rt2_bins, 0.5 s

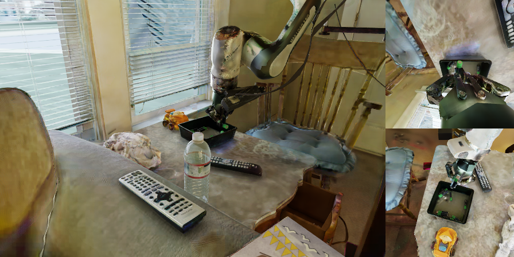R 625 -27 86, 15 -32 -94, 41 88 -24, 13. Camera 222 786 449, 50 -77 -40, -83 -55 2

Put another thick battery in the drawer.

0 87 143 128 133 138 135 255
